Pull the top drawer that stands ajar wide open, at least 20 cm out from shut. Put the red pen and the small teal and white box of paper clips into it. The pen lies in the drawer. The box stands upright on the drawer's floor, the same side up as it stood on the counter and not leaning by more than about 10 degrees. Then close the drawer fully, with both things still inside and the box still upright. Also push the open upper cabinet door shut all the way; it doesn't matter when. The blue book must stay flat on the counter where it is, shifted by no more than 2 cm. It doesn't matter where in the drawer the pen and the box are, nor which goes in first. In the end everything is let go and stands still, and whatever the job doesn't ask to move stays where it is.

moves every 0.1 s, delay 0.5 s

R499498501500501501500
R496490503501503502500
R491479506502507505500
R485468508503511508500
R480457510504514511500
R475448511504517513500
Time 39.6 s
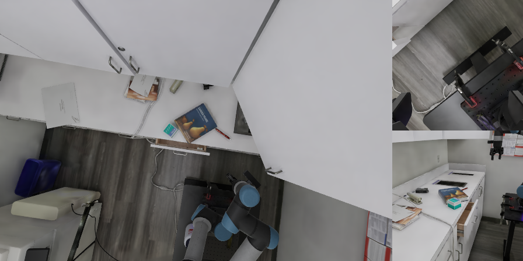C584 R554761209500600499567499426085

R471438512504520516500
R466431511504522518500
R462425509503524520500
R459420507502525522500
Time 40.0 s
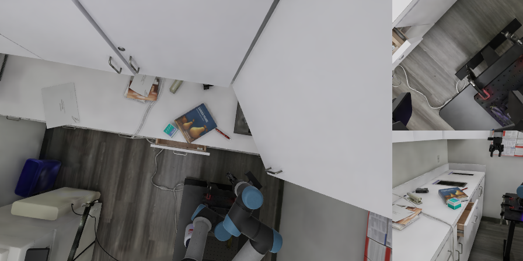C584 R550753211494600503559506420085

R456416505501526524500
R454415502500527526500
R452415499498526527500
R453416496497526528500
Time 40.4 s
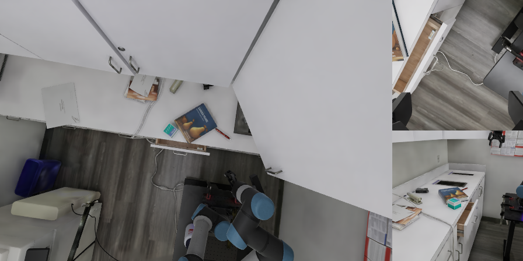C584 R537726216474595514531522407085

R453419494496524528500
R455423491496523528500
R457429490495521528500
R460436489494519527500
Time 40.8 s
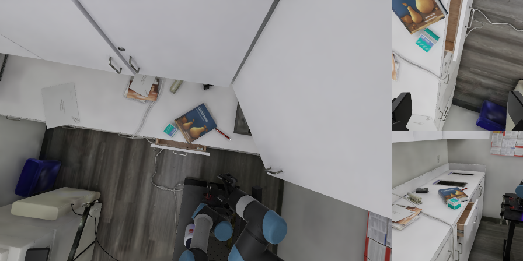C584 R523698217454585525496526404085

R463443488494517527500
R468450488494514525500
R473457489495512522500
R478465491495510519500
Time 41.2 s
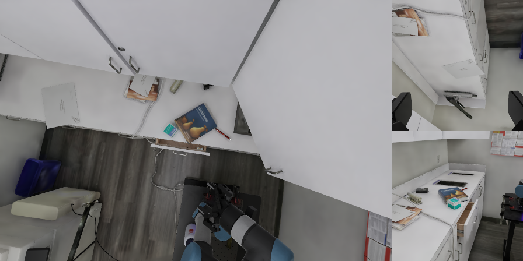C584 R505669214437567539460515409085

R483474492496508515500
R488481494497506512500
R493489497498503507500
R497495500499502504500
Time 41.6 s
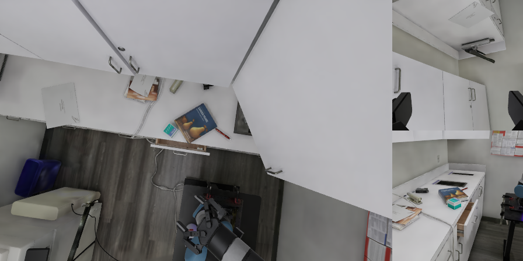C584 R492648209427548549441492420085

R500500501
hold
hold
hold
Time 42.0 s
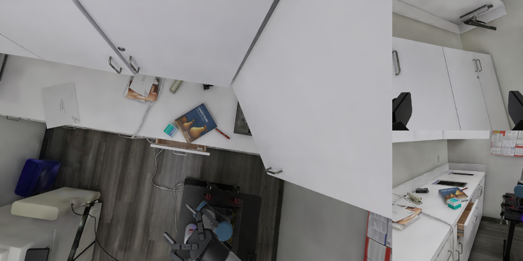C584 R485638206424536555436477426085

hold
R502498500501501499500
R506493499505506494500
R511487498511512487500
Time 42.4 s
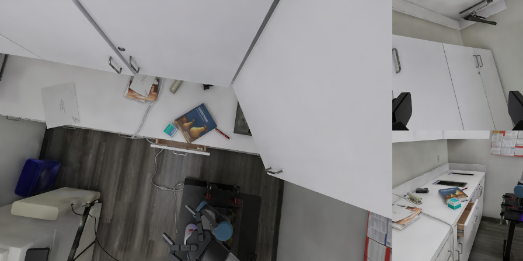C584 R485638206424535555436477427085

R515481497515520480500
R514478495518526473500
R511477495520531468500
R505479497520534464500
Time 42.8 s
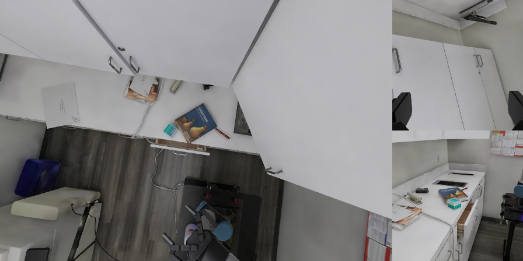C584 R486637206425535556435478427085

R498482501520537461500
R491489507518538460500
R484496515516538459500
R480503522513535461500
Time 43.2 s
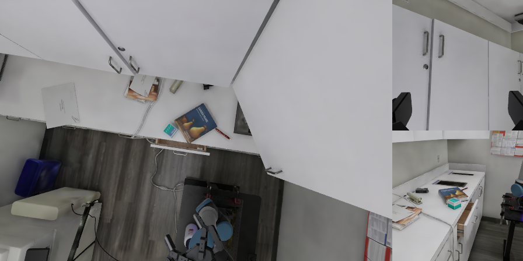C584 R491630205453538579417510445085

R478508527510531464500
R481512528507526470500
R485512526505520477500
R490510517503512486500
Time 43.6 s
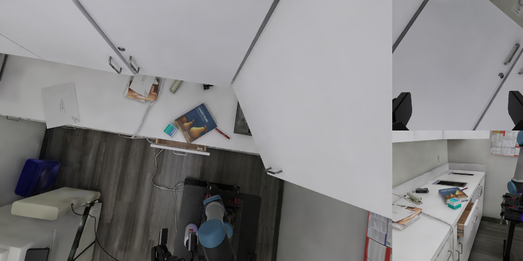C584 R489624206511525596421560493085

R495504508501505494500
R498501502
hold
hold
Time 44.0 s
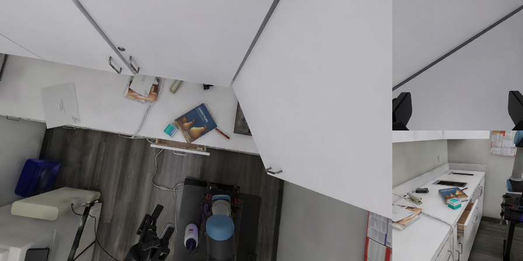C584 R482627215552499585457587526085

hold
hold
R500501503500500499500
R501502513500499497500
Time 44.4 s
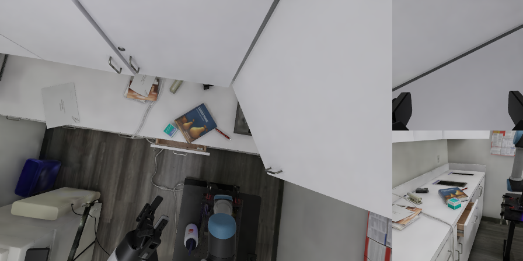C584 R480629219558493581467589531085

R504504529500498495500
R508508545499496493500
R513516557498495492500
R520527565495495491500
R530539571492495491500
R541554573487495491500
R552569570484496493500
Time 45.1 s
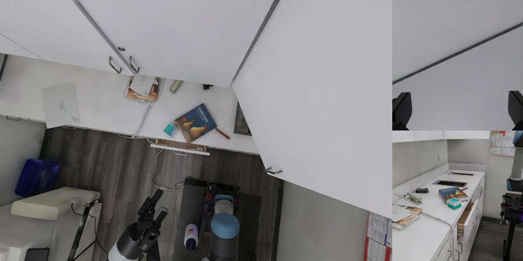C584 R480630225556491582471591530085

R563584562480498496500
R573595550478500499500
R581602535476502502500
R583604520476505505500
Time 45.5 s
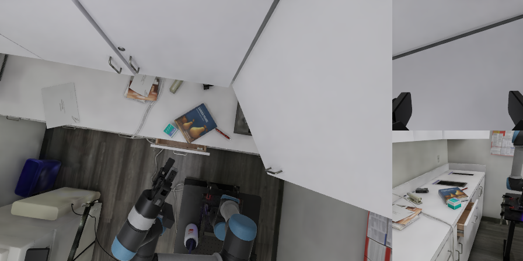C584 R488642250550491586480596521085

R580601506477506506500
R574592494479507507500
R562577487482507507500
R547558485487507507500
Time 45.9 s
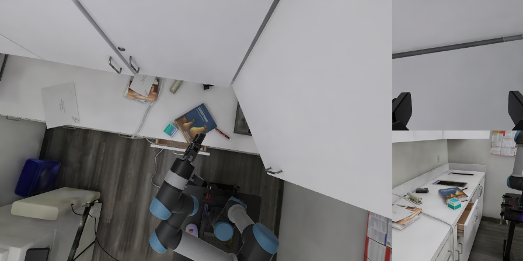C584 R510673271547511587485599495085

R528535489492504505500
R513514494497502502500
R504503498
R501499498
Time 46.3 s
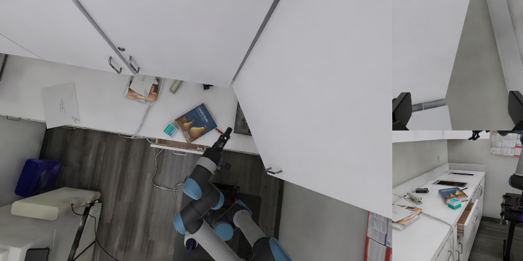C584 R538709274552539576477592469085

hold
hold
hold
hold
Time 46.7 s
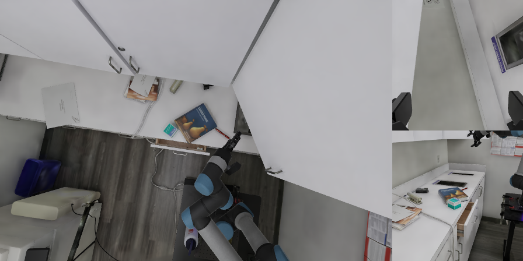C584 R548722271553549569470587462085

R506499502
R511499504
R516499506
R515500506
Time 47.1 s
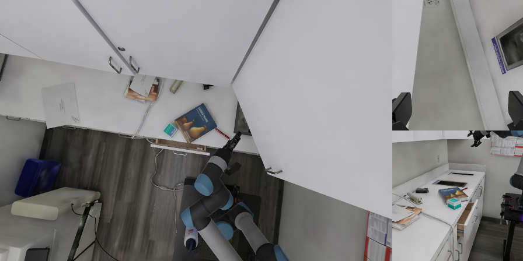C584 R548721270553549569470587462085

R514501506
R514501506500499500500
R514502506
R515502507499498500500
R515502507
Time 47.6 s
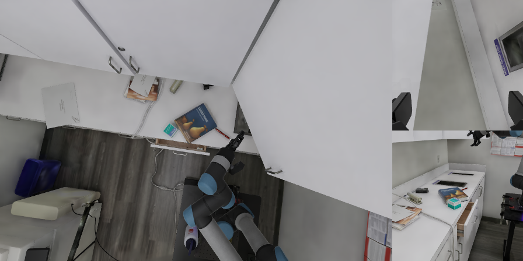C584 R552721272553548569470588462085

R515501508499498500500
R515500507
R515500508500498500500
R513501506
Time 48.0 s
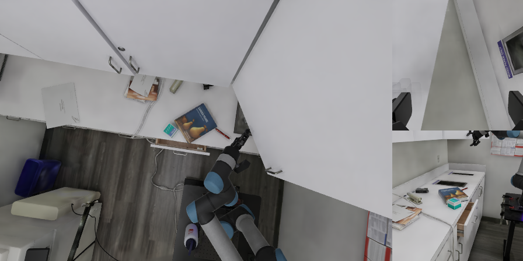C584 R558720273553548570471588462085

R512501507500497500500
R512501508500497500500
R514501510500496500500
R514501510499497500500
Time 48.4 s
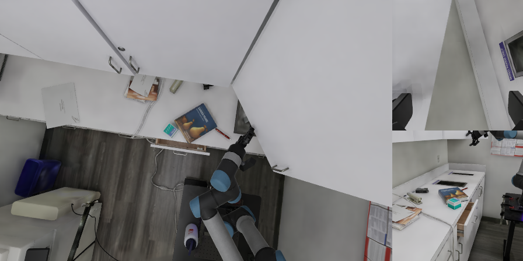C584 R564721276551549571471587461085

R514501510499496500500
R514501510500496500500
R515501510500496500500
R512501508
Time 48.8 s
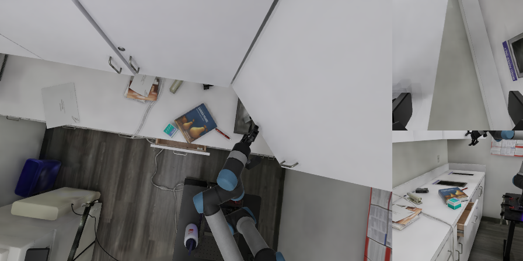C584 R568720278549548573473588460085

R511501509500497499500
R511501511500497500500
R513501513500496500500
R513501513499496500500
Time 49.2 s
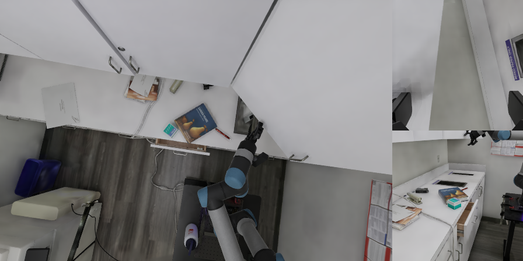C584 R573720281545549575474587459085

R512501512500496499500
R512500513500496500500
R512500513500497500500
R510500511500497500500
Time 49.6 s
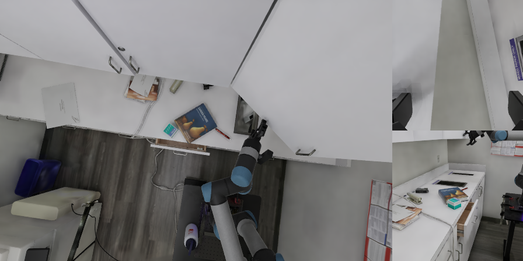C584 R577720284542548577476587458085

R509500512500497500500
R509500513500496500500
R510500515500496500500
R510500515500496500500
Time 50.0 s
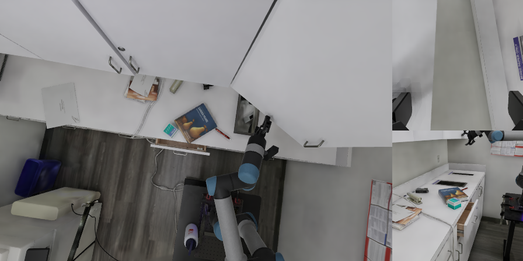C584 R581721288538549579479587456085

R510500515500496500500
R510500515500496500500
R510500515500496500500
R508500513
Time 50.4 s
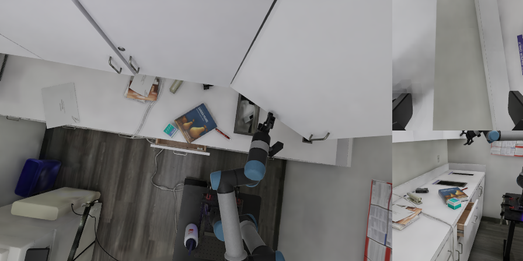C584 R585721292535549580480587455085

R507500513500497500500
R507500514500496500500
R508500516500494500500
R508500516500494500500
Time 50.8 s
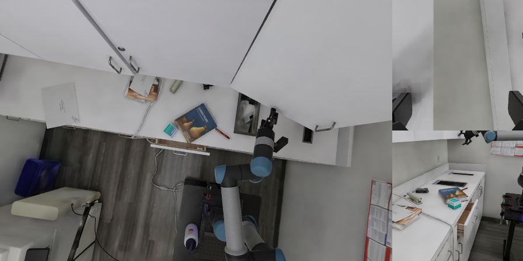C584 R588721298530549582483587454085

R509501516500494500500
R508501514500496500500
R507501514500496500500
R506500514501496500500
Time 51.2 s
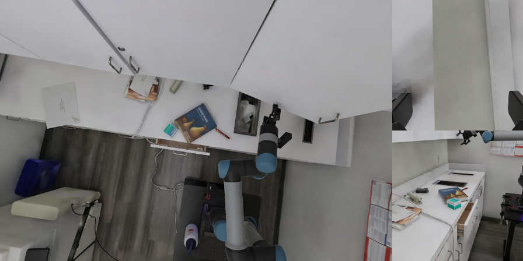C584 R590721302527549583485587454085

R505500512501497500500
R503500509
R502500507
R502500508
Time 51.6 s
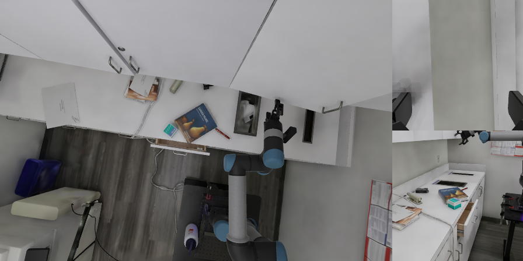C584 R593721307521549585488587453085

R502501508
R502501508
R502501508
R502501508
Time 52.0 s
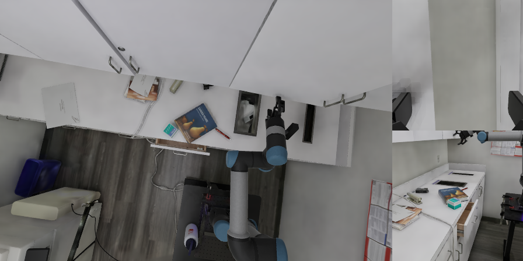C584 R594721310519548586489588453085

R501501505
R501501503
R500498497
R499494492
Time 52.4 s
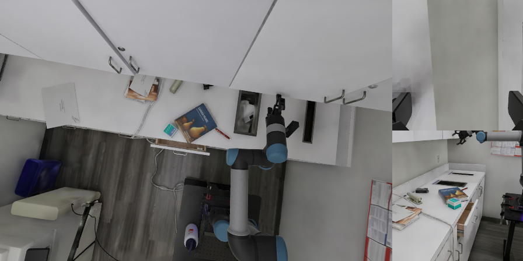C584 R595720313519548586489588453085

R498491488
R498492490
R498492490
R498491489
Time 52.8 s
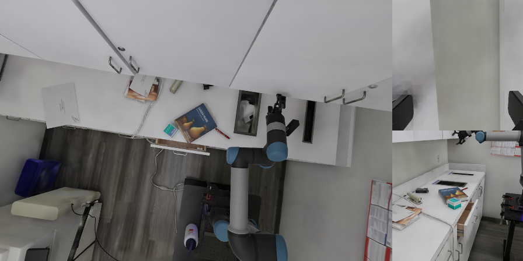C584 R595720314519548586489588453085

R498489487
R499493492
R499497496
hold
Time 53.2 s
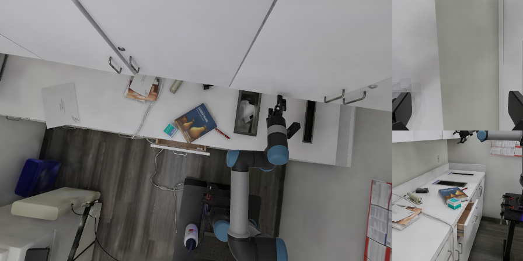C584 R594718310519548586489588453085

hold
hold
hold
R495503500499500500500
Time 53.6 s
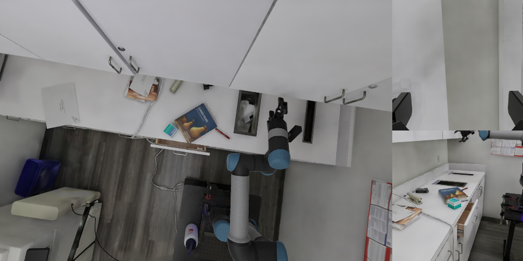C584 R594715307519548586489588453085

R483512500497500502500
R464525499495500504500
R444538495492501507500
R427549490490501508500
R415558482488502508500
R408565473487502506500
R405570462487503504500
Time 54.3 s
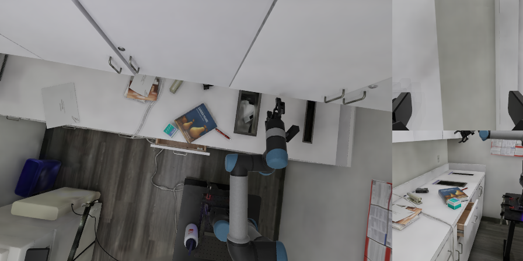C584 R590717307518550584488586451085

R407572452487503502500
R411573442488503500500
R419571435490503497500
R429568430493503495500
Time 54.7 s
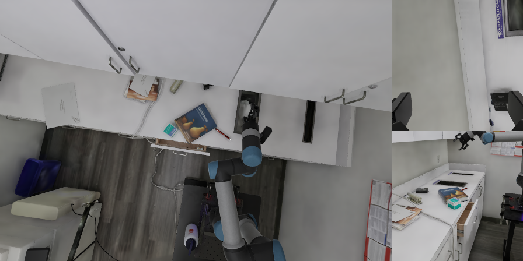C584 R563736303514563577479578441085

R441563429496503493500
R453558431499501493500
R464551436502500492500
R474545442504499492500
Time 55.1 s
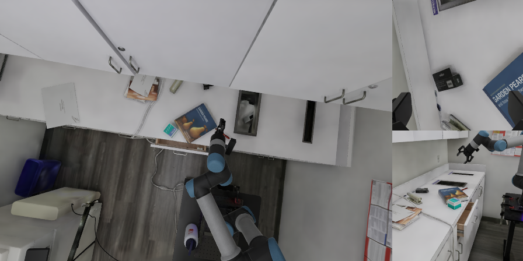C584 R526766281516575564475566429085

R481537450505498493500
R486531459506497494500
R490523468506497496500
R494517477505498497500
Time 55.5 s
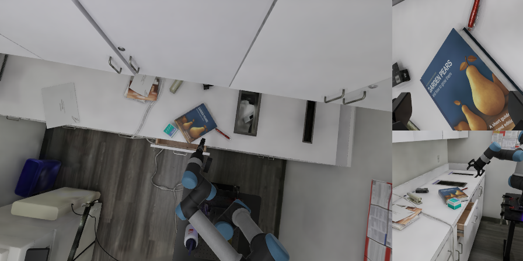C584 R507788256525575561480566427085

R497510486503499498500
R499505494
hold
hold
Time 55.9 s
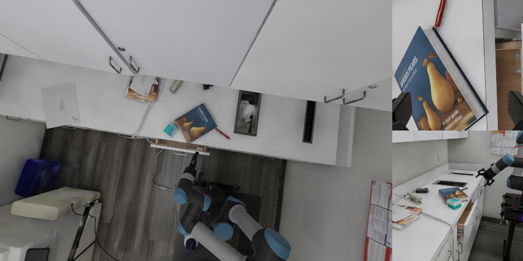C584 R502799242528569566487571431085

hold
hold
R496503501
R486512503499500500500
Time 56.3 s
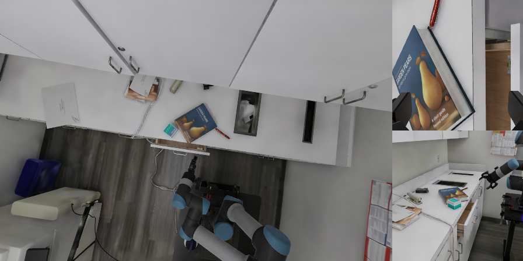C584 R501803237529566569490574434085

R471526506498500500500
R457542508497501500500
R448556508496501500500
R446568506496501499500
R447578503496501499500
R453583500496502499500
R461582498496502499500
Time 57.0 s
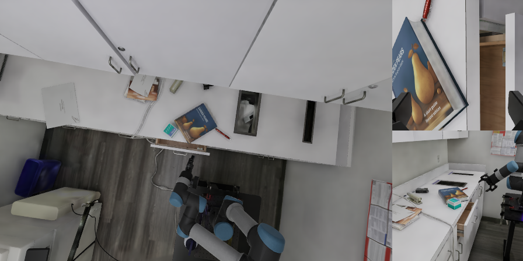C584 R492811238530567568490573432085

R470575496497501499500
R479561496497501499500
R488539497
R494518499
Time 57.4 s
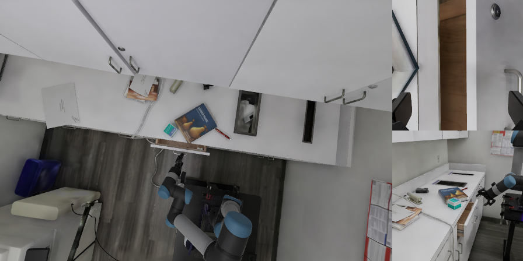C584 R476834240532570564490570429085

R498505500
R498501500
hold
hold
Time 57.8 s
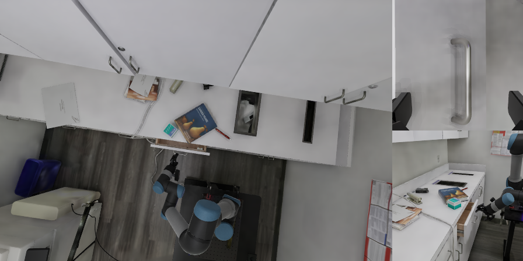C584 R466859239534572561489567427085

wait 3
R503504504500500500460
R507507507500500500460
R510510510500500500460
R511509510500500500460
R508506507500500500471
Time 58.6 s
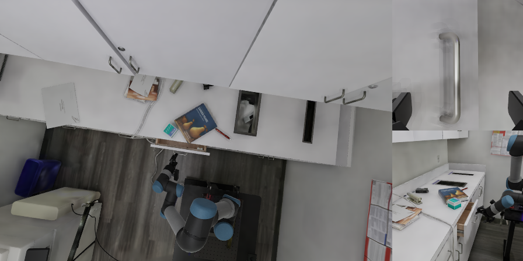C584 R465862238534572560489567426085

R507507507500500500484
R507509508
R509512510
R506507507
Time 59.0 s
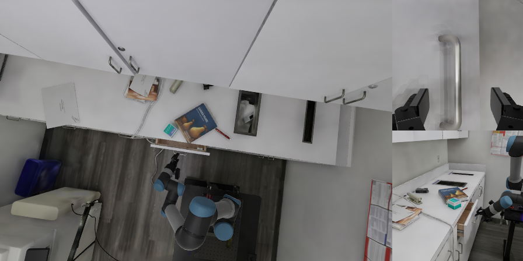C584 R467864241533572560489567426049

R504505505
R503503504
R503503503
R502501502
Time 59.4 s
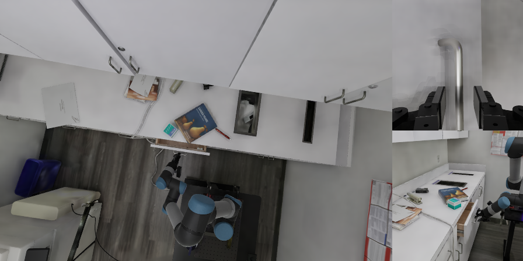C584 R469867244533573560488567426027

R501500501501500499473
R501500501501500499473
R500500500500500500475
R500500500500500500489
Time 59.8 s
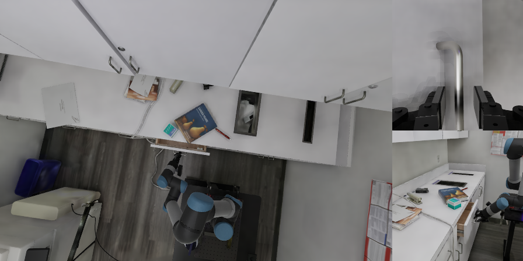C584 R471869245533573560489567426027

R500500500500500500492
R500500500500500500492
R500500500500500500492
hold
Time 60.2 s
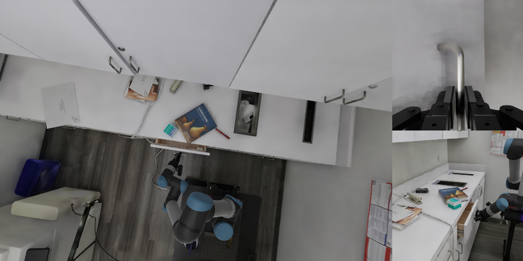C584 R471869246534572561489567427008

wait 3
R499500494
R498500488
R497500483
R497500482
R497500482
R498500486
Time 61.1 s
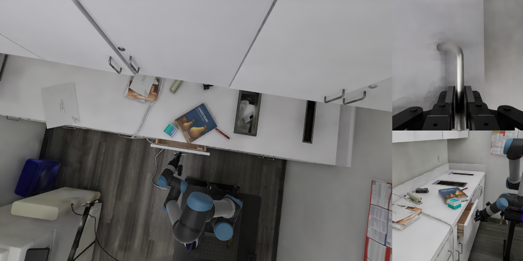C584 R471869246534572561489567427008

R498500487
R498500485
R498500482
R497500482
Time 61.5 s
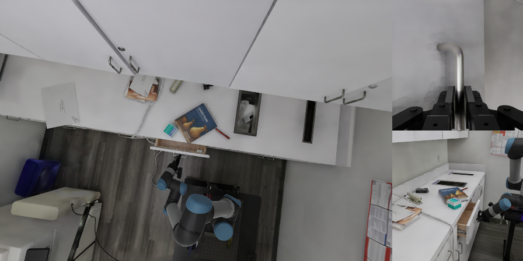C584 R470869240534572561489567427008

R498500482
R498500482
R497500481
R498500482
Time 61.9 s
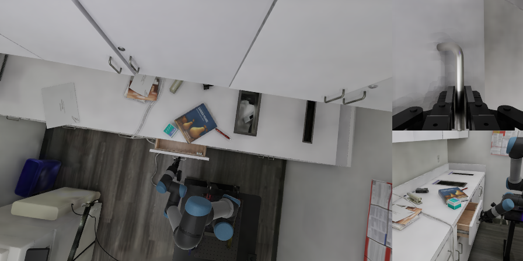C584 R469869235534572561489567427008

R499500487
R499500488
R498500486
R498500482
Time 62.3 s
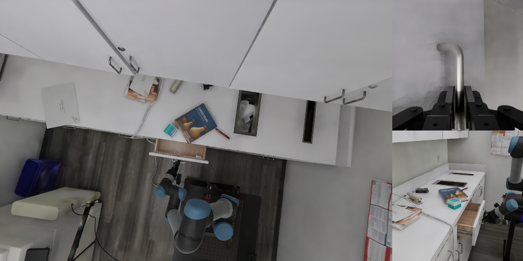C584 R468869230534572561489567427008

R498500482
R498500482
R498500482
R498500482
